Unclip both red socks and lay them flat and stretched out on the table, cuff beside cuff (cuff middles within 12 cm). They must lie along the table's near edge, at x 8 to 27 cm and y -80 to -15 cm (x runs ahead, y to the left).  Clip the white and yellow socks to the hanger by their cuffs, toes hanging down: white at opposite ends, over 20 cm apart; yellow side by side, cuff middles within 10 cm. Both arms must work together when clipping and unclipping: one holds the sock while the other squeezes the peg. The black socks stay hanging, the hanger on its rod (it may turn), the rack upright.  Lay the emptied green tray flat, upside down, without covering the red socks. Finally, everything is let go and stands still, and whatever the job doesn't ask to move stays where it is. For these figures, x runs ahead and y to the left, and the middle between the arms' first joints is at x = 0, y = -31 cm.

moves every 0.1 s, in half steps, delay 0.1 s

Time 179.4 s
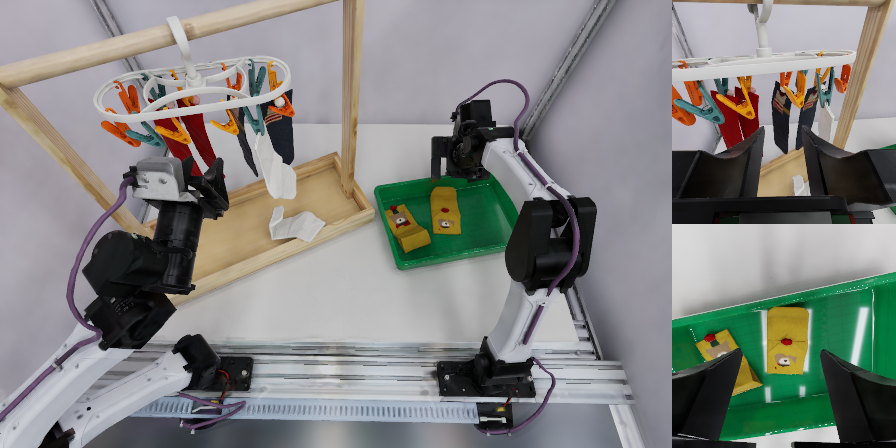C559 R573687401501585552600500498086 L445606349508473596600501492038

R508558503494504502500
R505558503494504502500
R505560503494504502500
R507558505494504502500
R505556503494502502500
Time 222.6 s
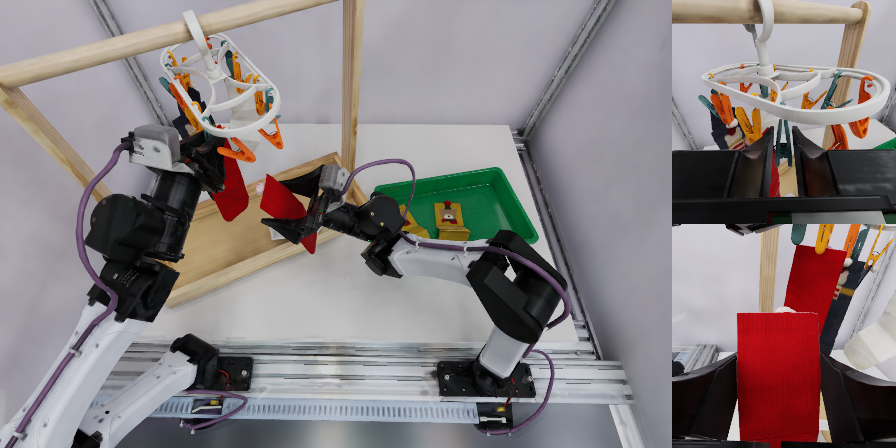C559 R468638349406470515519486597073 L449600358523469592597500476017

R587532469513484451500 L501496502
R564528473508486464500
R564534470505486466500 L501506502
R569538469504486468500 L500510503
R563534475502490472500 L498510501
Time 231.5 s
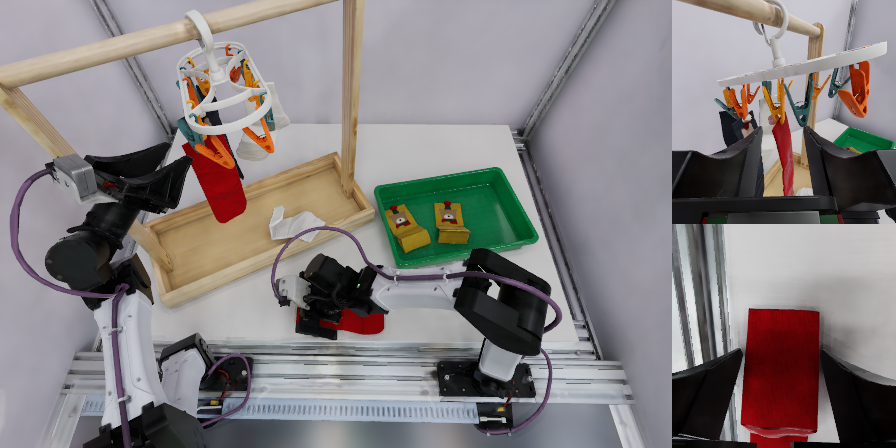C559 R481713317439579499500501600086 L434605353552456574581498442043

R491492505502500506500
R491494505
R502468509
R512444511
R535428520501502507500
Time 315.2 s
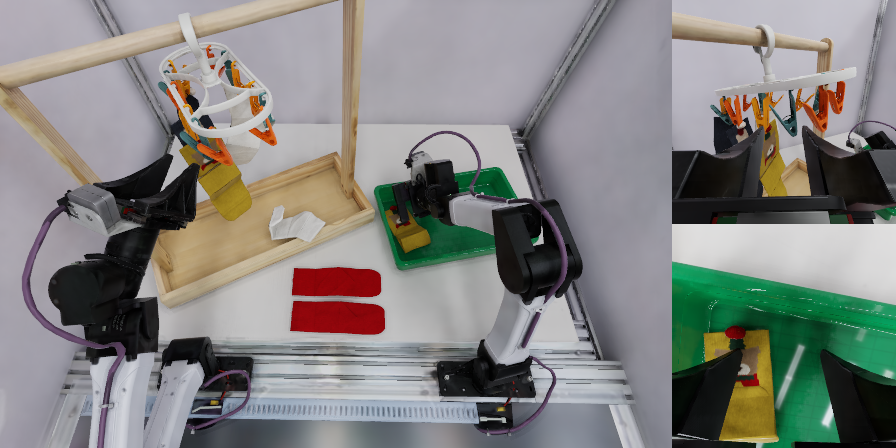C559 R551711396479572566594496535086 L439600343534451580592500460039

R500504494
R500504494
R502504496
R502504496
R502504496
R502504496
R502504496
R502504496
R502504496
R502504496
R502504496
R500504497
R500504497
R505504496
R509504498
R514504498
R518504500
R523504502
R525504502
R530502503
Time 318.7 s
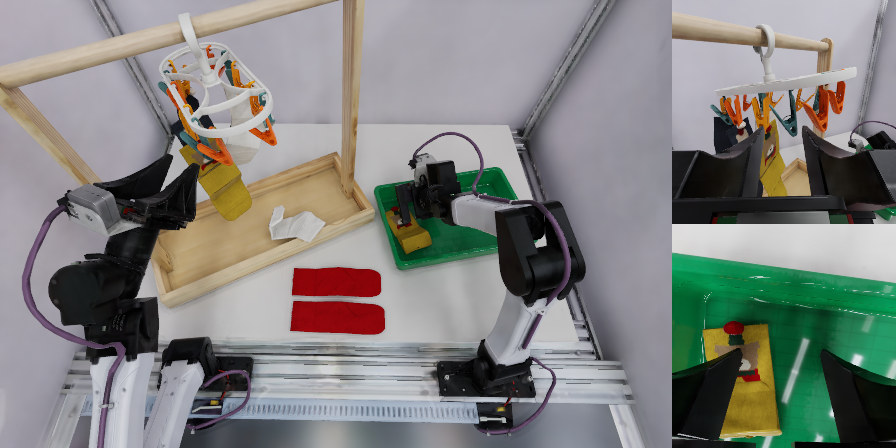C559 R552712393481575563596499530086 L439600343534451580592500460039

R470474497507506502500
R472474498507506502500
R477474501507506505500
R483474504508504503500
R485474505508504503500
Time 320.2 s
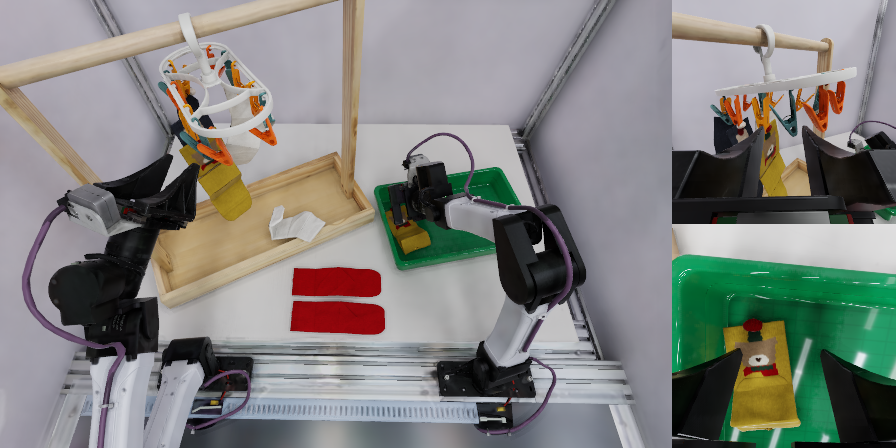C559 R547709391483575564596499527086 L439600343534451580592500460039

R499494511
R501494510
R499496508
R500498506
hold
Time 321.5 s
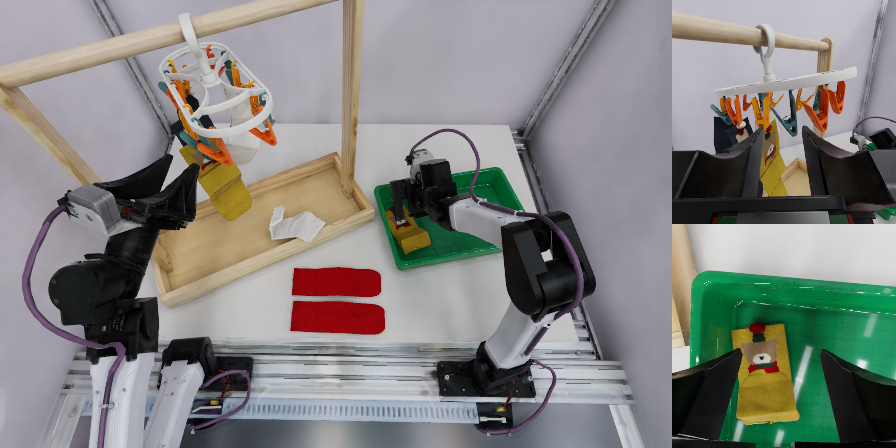C559 R547702390481570569596499527086 L439601343534451580592500460039

R499528429481480493500
R497528439482482494500
R494524444485482495500
R494522447486482496500
R494522447486482496500
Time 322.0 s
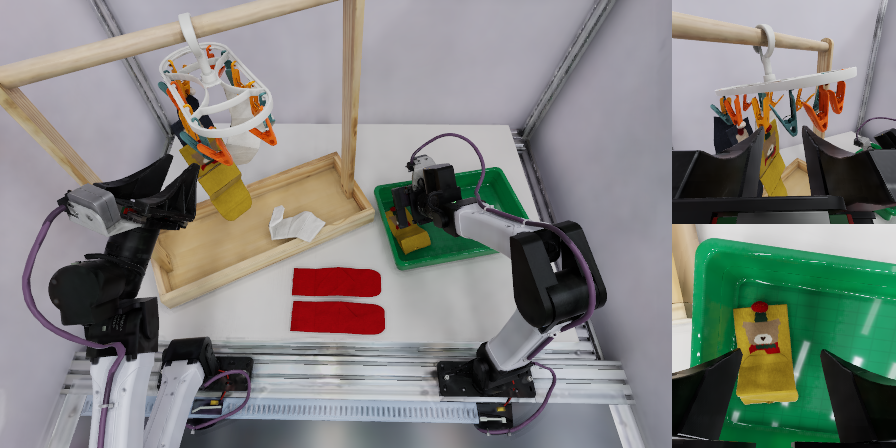C559 R548703385480573565595498532086 L439601343534451580592500460039

R495522446486482496500
R494520447486482496500
R494522447485482497500
R495522454487486498500
R496522459487488498500
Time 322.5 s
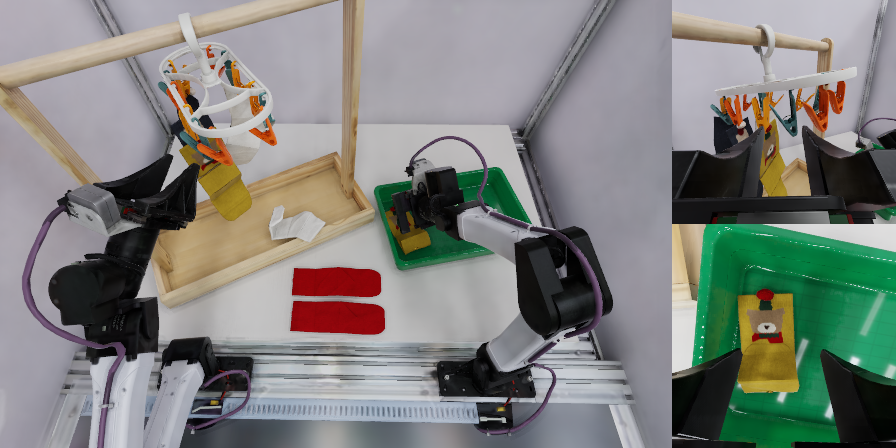C559 R548703382477574563593498536086 L439601343534451580592500460039

R496524461487490498500
R495520464489490499500
R495520467489490499500
R495520467489490499500
R496518471490492498500
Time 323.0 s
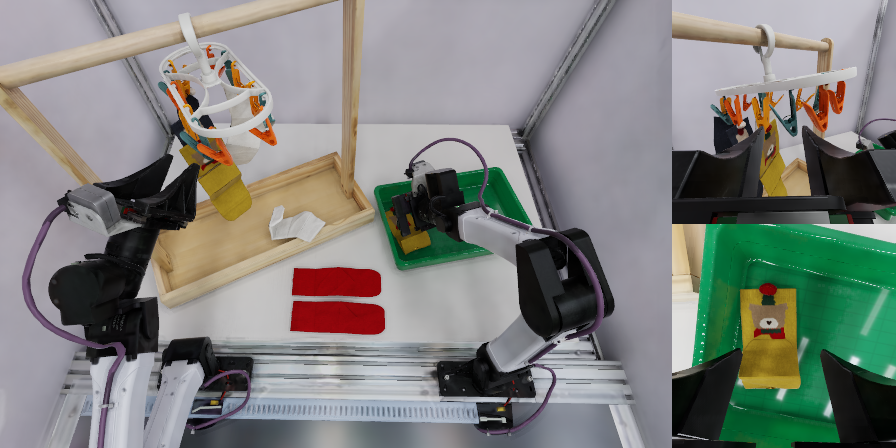C559 R548704380476575561593498538086 L439601343534451580592500460039

R497512479493494498500
R496506490
hold
hold
hold
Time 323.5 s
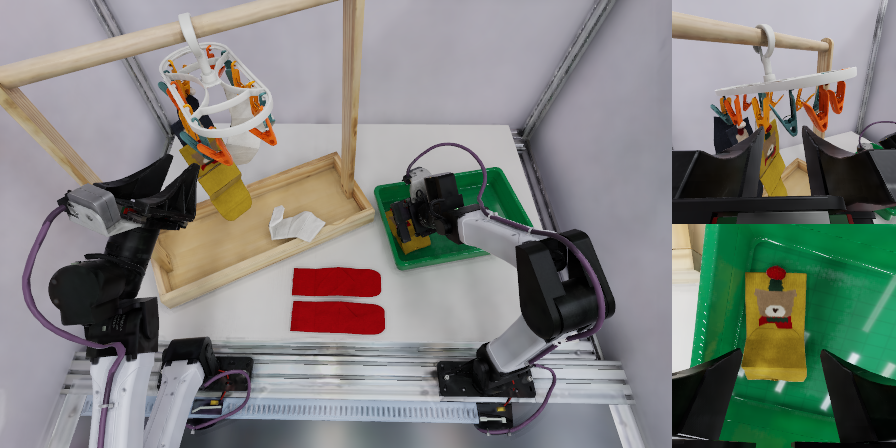C559 R547706376475578557591499541086 L439601343534451580592500460039

hold
R496502501
R490506501
R491514502
R497520503
R502520506
R504522507
R502524511
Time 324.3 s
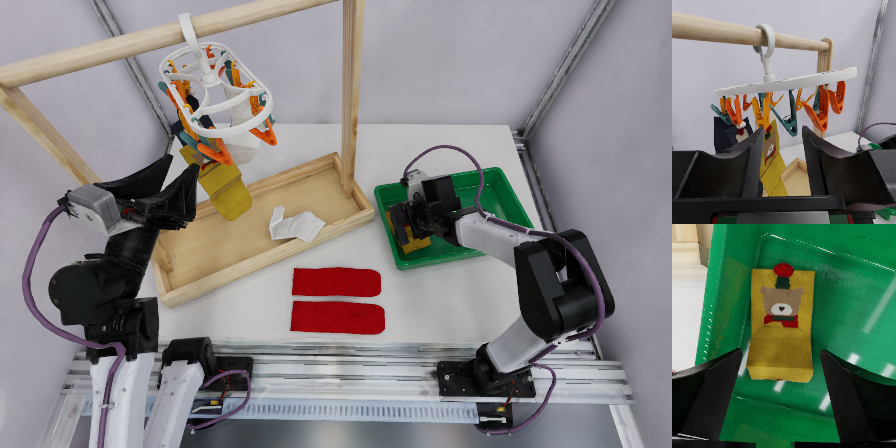C559 R546707375474578557590499543086 L439601343534451580592500461039

R504524510
R502530509
R504534507
R504534507
R504528507
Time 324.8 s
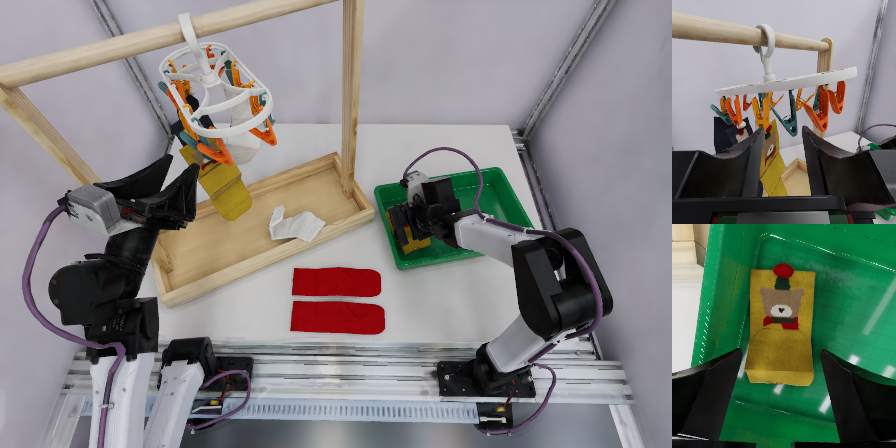C559 R546708375474577557590499543086 L439601343534451580592500461039

R502522509
R502516509
R502518509
R504518507
R502516506
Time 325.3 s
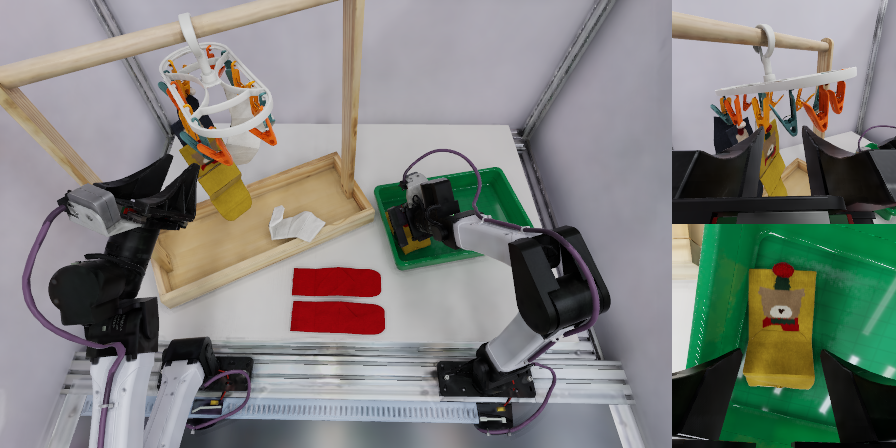C559 R545710376474577557590499543086 L439601343534451580592500461039

R503510503
R503502503
R503500503
hold
hold
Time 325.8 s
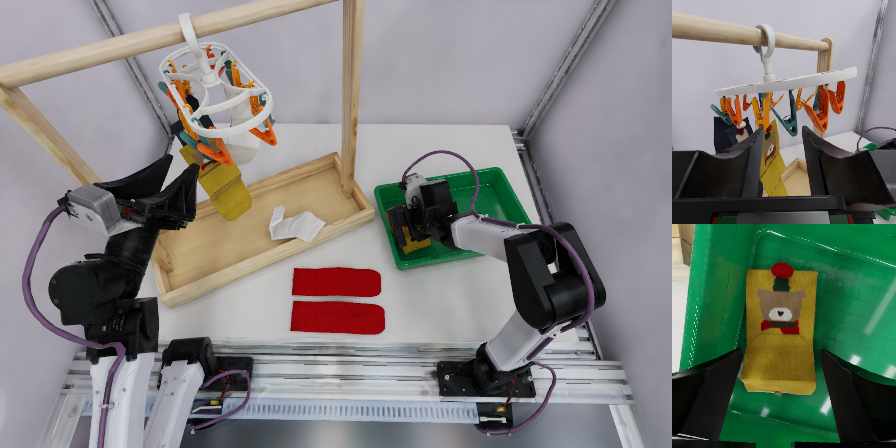C559 R545711376474577558591500542086 L439601343534451580592500461039

hold
hold
R502502499500500500495
R502500499500500500495
R502500499500500500494
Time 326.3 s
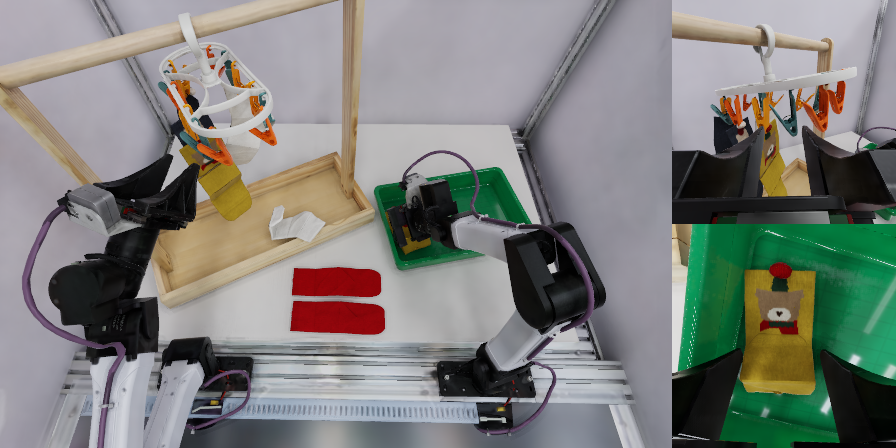C559 R546712376474577558591499541082 L439601343534451580592500461039

R500500500500500500494
R500498500500500500494
R500498500500500500494
R501500502500500500494
R500498500500500500495
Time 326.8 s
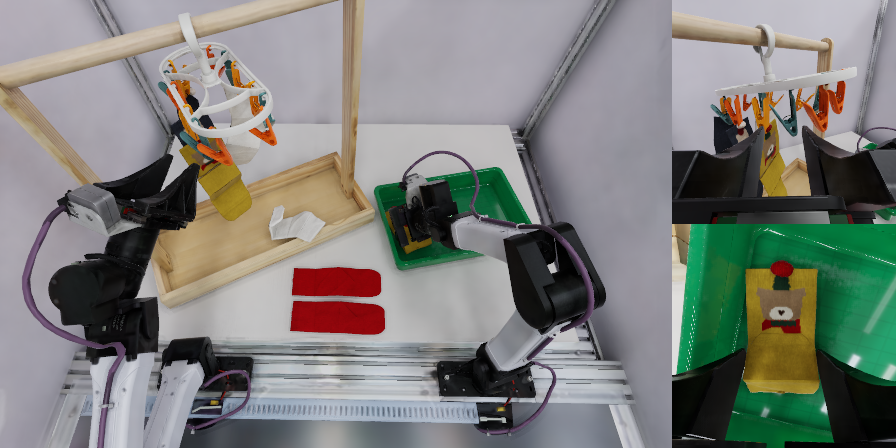C559 R546712376474578558591499541076 L439601343534451580592500461039

R500498500500500500495
R508498501500504500507
R518500503500506500500
R525500505500510500500
R531500505500512500500
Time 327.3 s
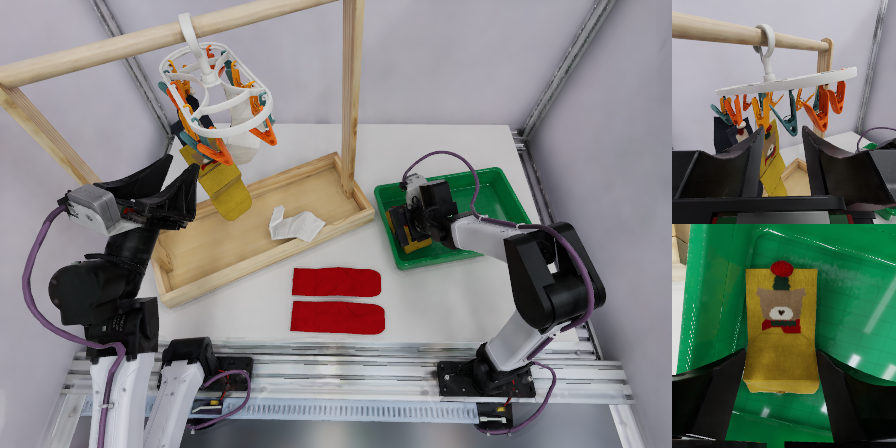C559 R546712376474577558591499541076 L439601343534451580592500461039

R535498507500514500500
R535498504500514500500
R527498500500510500500
R517498498500506500500
R511498498500504500514
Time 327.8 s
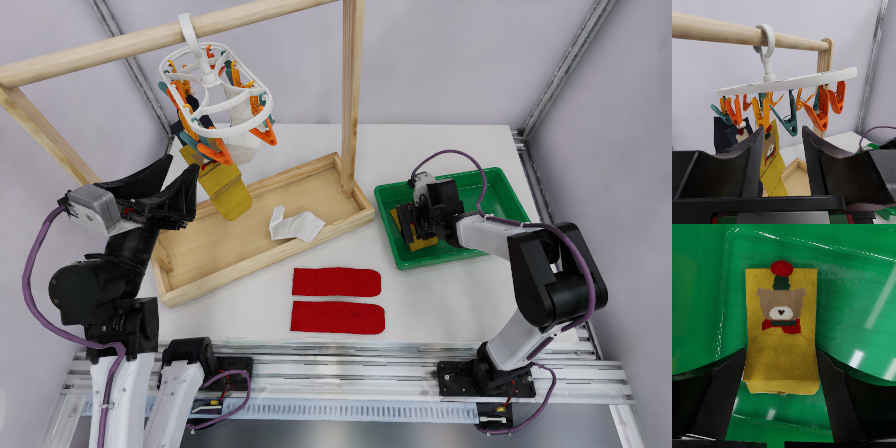C559 R550712378478577559594500535076 L439601343534451580592500461039

R510498496499504498511
R510498496499504498509
R509496498
R506496498
R505496496
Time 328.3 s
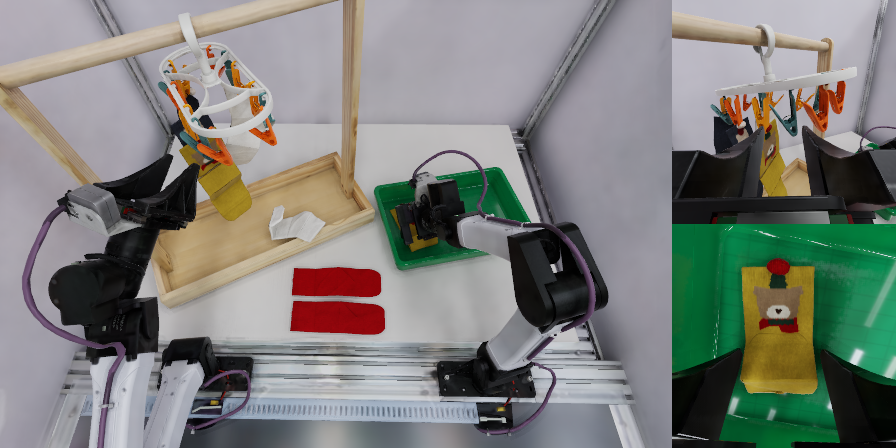C559 R552712378479578560594499534086 L439601343534451580592500461039

R496494511501500502500
R491492526504500502500
R486490542507500502500
R482490555508498503500
R482490553508498503500
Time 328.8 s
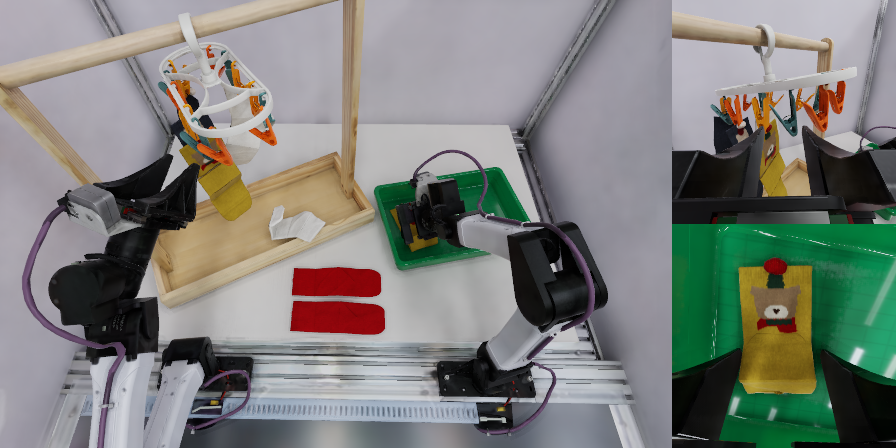C559 R551712379479578560594499533086 L439601343534451580592500461039

R481490551510498502500
R480488550511498504500
R479484555511498504500
R480484550511498504500
R481484545511498504500
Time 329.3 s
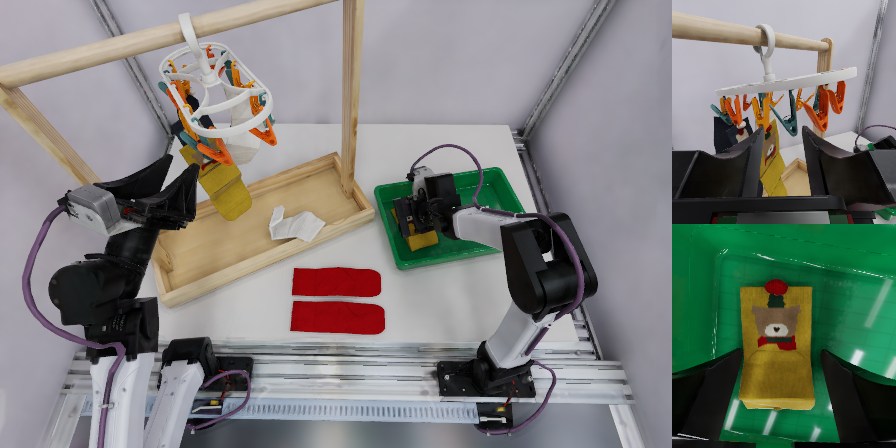C559 R550712384479577560594499533086 L439601343534451580592500461039

R481486543511498504500
R480488544511498504500
R478488548511498504500
R478486548511498504500
R481484543511498504500
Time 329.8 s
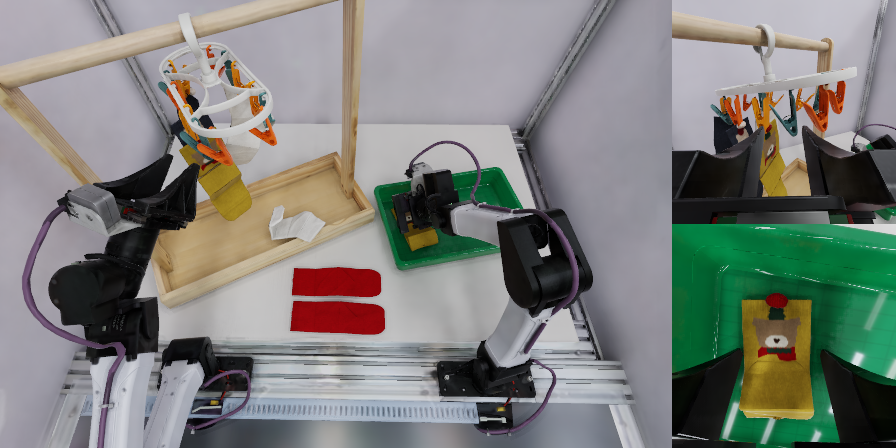C559 R549712387479576561594499533086 L439601343534451580592500461039

R483486536511498504500
R485486532510498502500
R484488530508498503500
R485488529508498503500
R485488529508498503500
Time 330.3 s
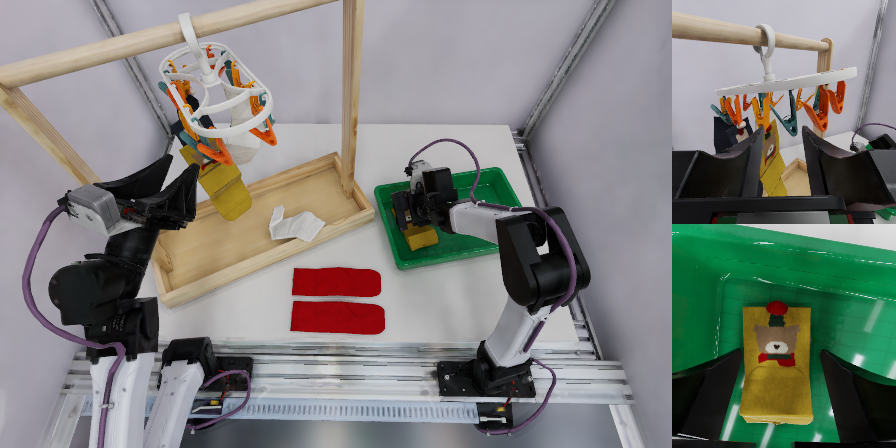C559 R549712388479575562594499533086 L439601343534451580592500461039

R487490525507498502500
R490492516
R494496508
R496498501
hold
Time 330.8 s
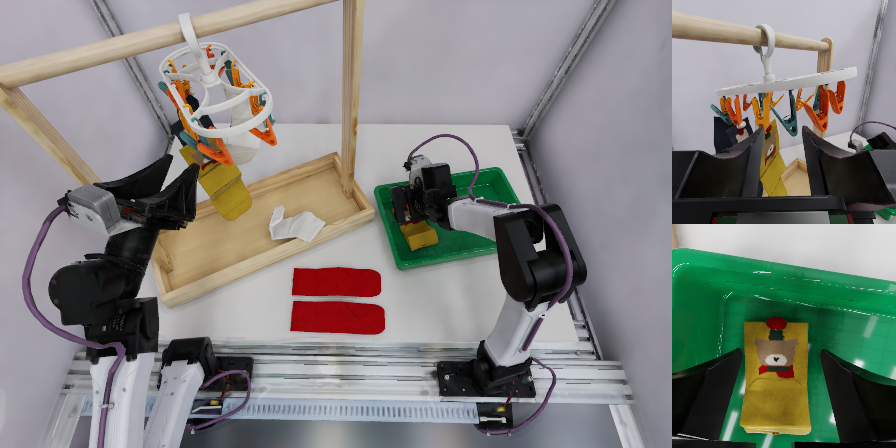C559 R548710392478573565594499533086 L439601343534451580592500461039

hold
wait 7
R496504498
R492506499
R492512499
R494518500
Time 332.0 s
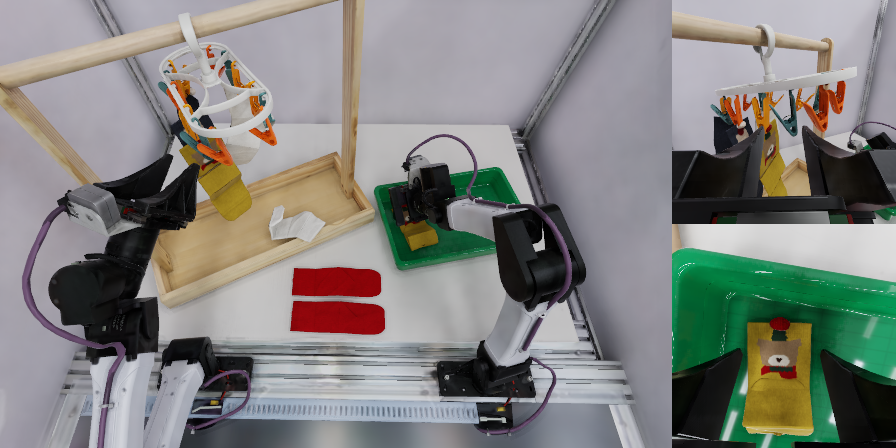C559 R547711391477573564594499534086 L439601343534451580592500461039

R500514503
R503508503
R503502503
hold
hold
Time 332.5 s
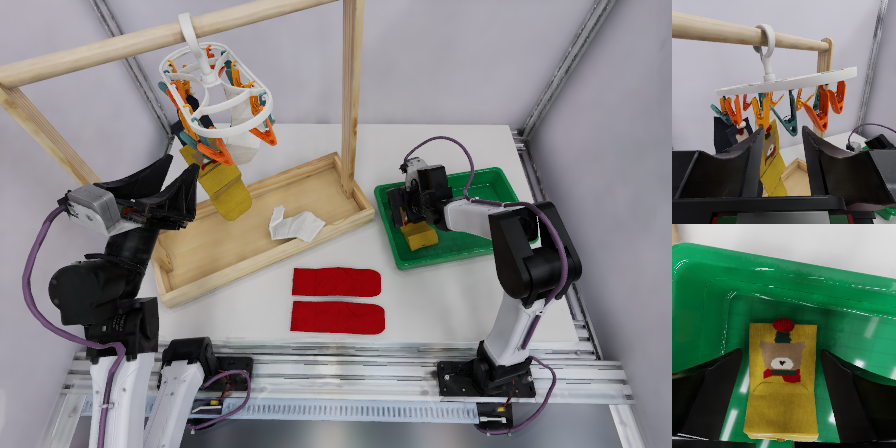C559 R546712392477574564594499534086 L439601343534451580592500461039

hold
R503502500
R504504499
R505504496
R505506496
R503506495
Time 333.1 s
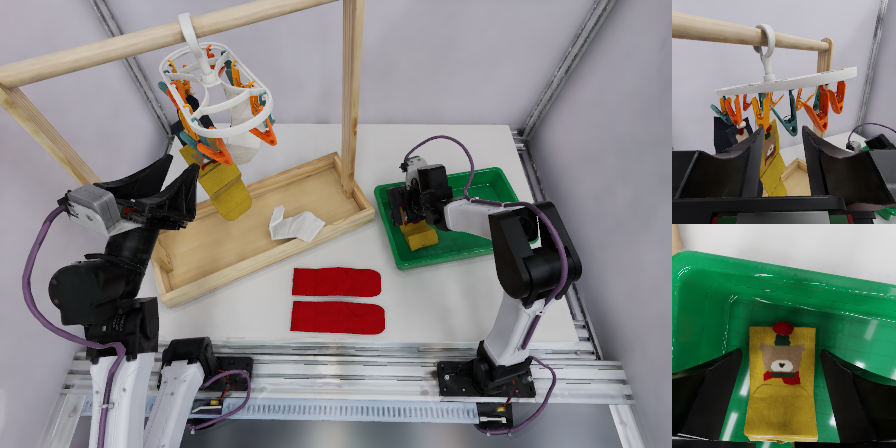C559 R546712392477573565594499534086 L439601343534451580592500461039

R503506495
R503506495
R502508493
R502506493
R502506493
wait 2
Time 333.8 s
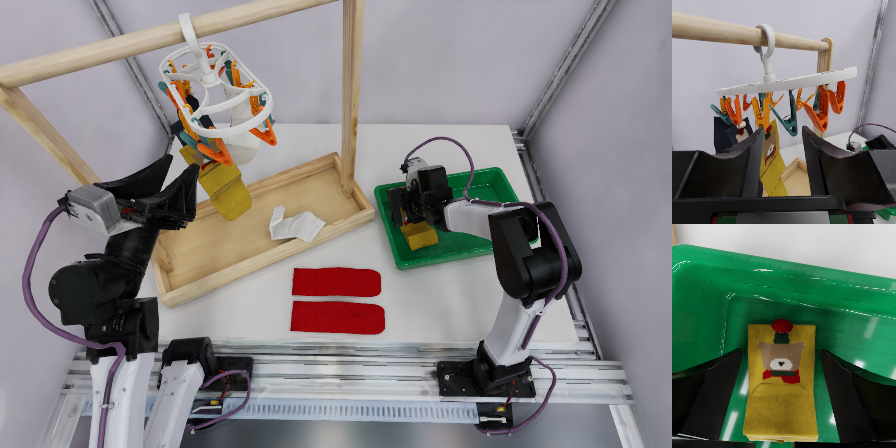C559 R546713392478573565594499533086 L439601343534451580592500461039

hold
R500504500
R500506503
R500506503
R500506503
R500506503
R500506500
R500504500
R502504499
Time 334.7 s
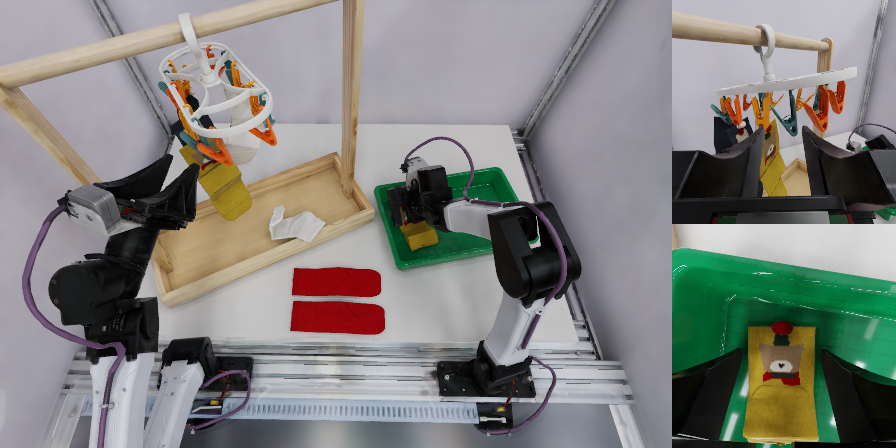C559 R546713392478572565594499533086 L439601343534451580592500461039

R502504499
R502504499
R502504499
R502504499499500498495
R502504499499500498495
R502504499499500498490
R503504497499500498490
R503504497499500498490
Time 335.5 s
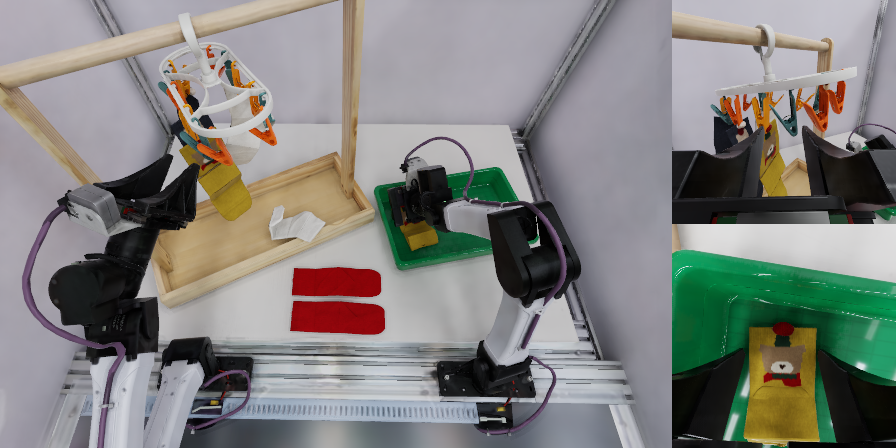C559 R546713393477572565594500533078 L439601343534451580592500461039

R503504497497500497490
R503504497497500497490
R505504496497500497495
R505504496497500497495
R505504496497500497495
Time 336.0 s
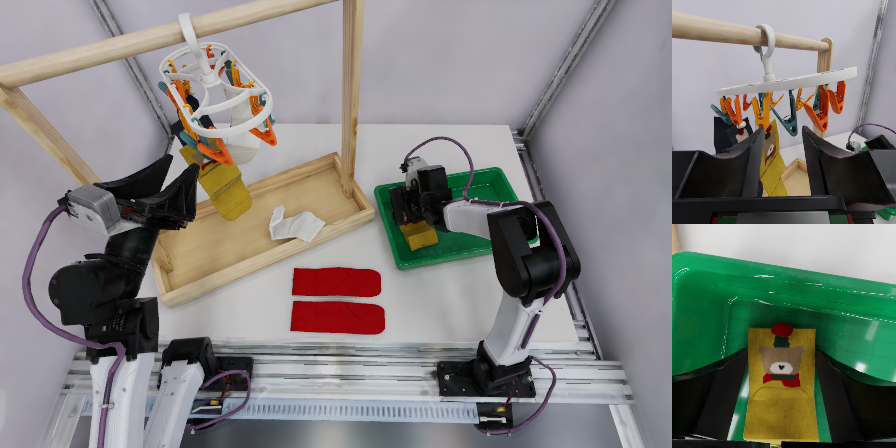C559 R546713393477572566594500533073 L439601343534451580592500461039

R503504497499500498505
R502504496
R502504496
R503504497
R503504497
R502504496
R502504496
R503488497
R502474499
R501458502
R500444503
R498428504
R494412508505500503500
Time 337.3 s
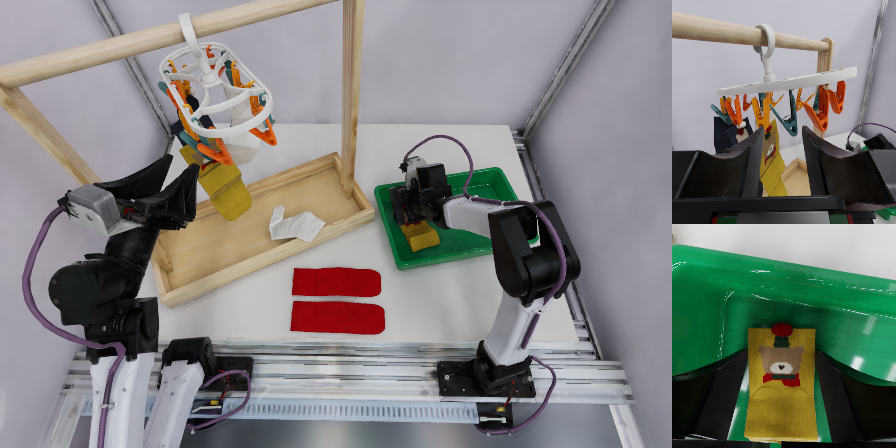C559 R547712391480576561594498533073 L439601343534451580592500461039

R494398508511500506500
R491384514518500511500
R492372512525500513500
R495368510529500515500
R495366504530498516500
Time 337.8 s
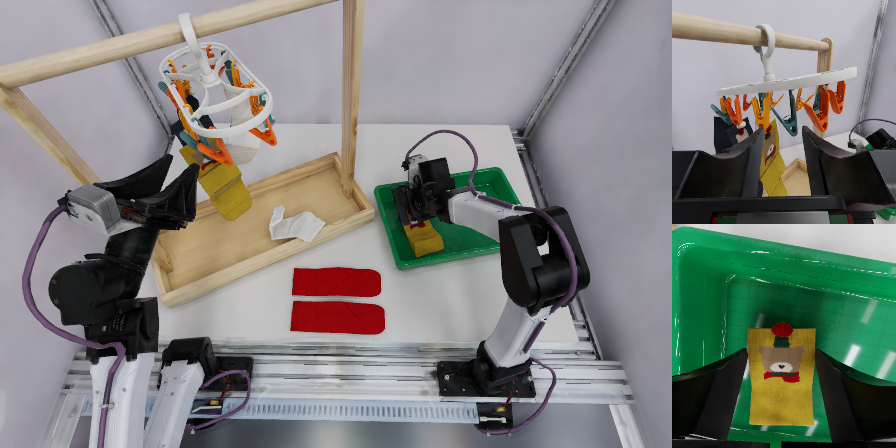C559 R549705387482579559594498533073 L439601343534451580592500461039

R499370496530498516500
R502378487527498516500
R506388479526498515500
R503390482527496516500
R500388484529496518500
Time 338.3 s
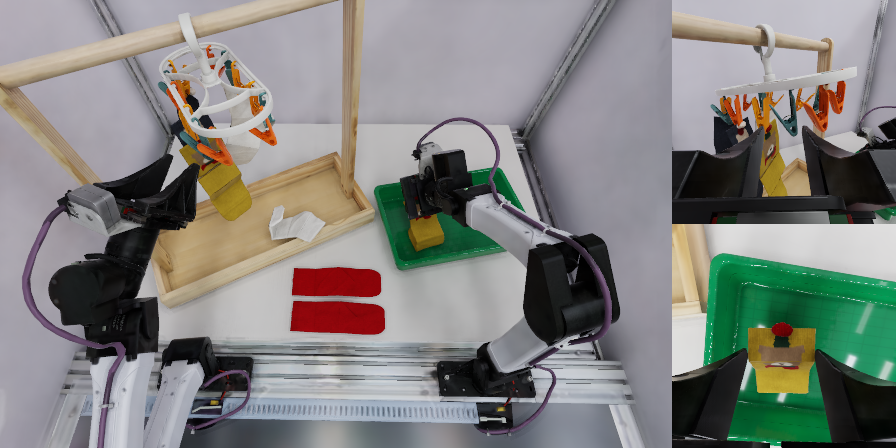C559 R551691384481573565595496532073 L439601343534451580592500461039

R496384490530496519500
R492380494531494521500
R488378495534492521500
R487372498537492521500
R486366499540490521500
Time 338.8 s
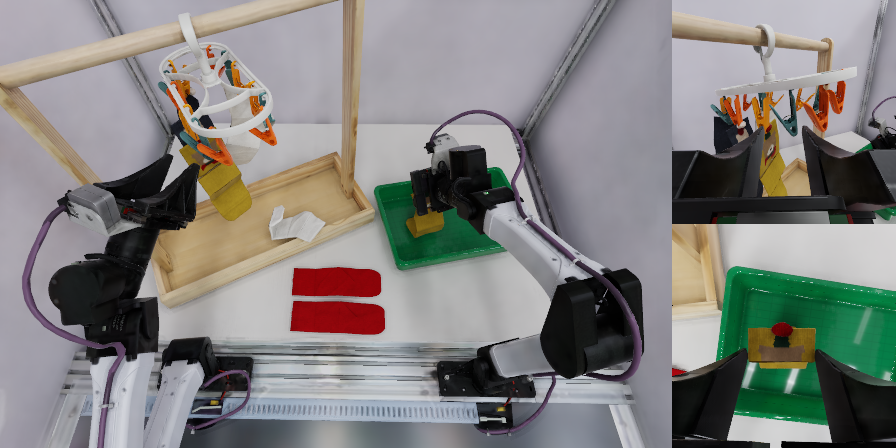C559 R553678381478566572595496532073 L439601343534451580592500461039

R484360500541490523500
R486356502542490524500
R484350503544490523500
R484342503547490523500
R483334504547490523500
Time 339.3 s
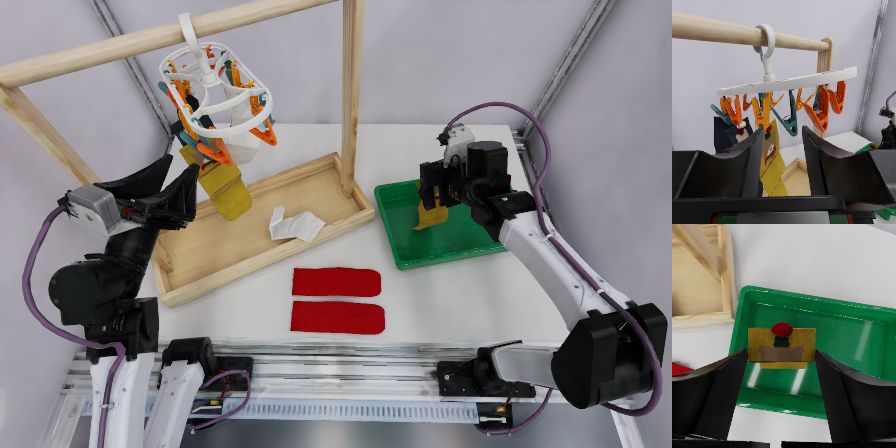C559 R554664379474555579594497533073 L439601343534451580592500461039

R483354504542490521500
R483380504535490520500
R483406504530492516500
R483416504526492515500
R484418506526492515500
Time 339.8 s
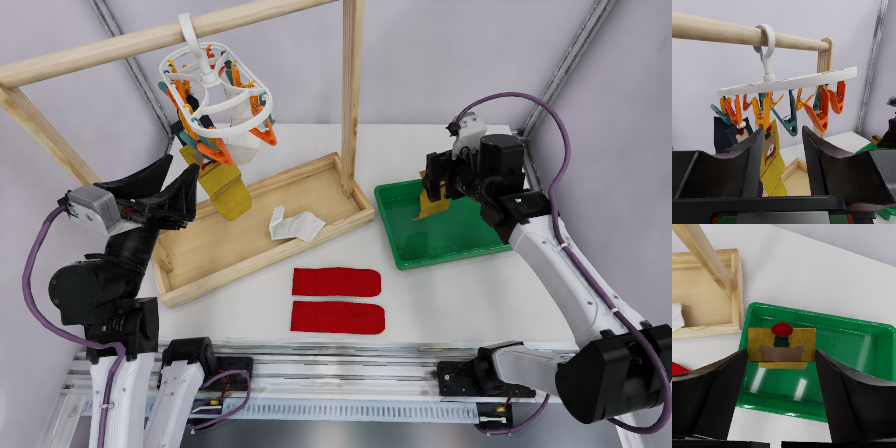C559 R554656379471548583594497534073 L439601343534451580592500461039

R484418506526492515500
R487420506525494513500
R488430508523496512500
R491454508517498507500
R495484507507500505500
